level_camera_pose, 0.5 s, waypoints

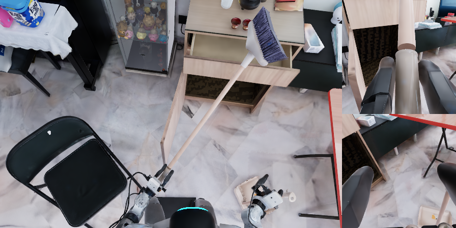R 403 1020 100, 68 32 66, 65 14 -74, 68. L -18 1085 172, 65 2 76, 76 -4 -65, 22. Camera 1869, -1 93 37, 100 1 0
R601755275568532566565514426068 L495771293565502576576496435022

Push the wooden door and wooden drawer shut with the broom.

R587745298568528568562529427069 L529776300583517552555487417000
